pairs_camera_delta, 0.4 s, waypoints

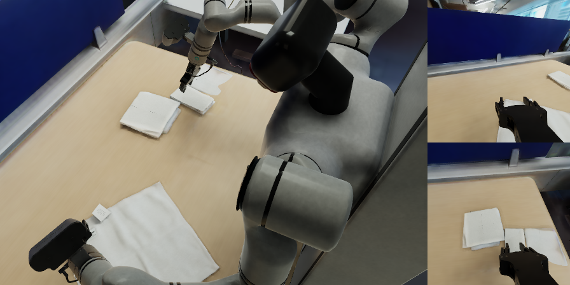R -90 -193 1137, -29 43 85, 50 -69 52, 37. L -336 213 771, -61 -10 79, 67 -60 44, 64. Camera 878, 0 -60 -80

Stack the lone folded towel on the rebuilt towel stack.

R: position x=+39 y=+4 z=+58 rotation rx=+0.0 ry=+0.6 rz=+0.6 grip=+1
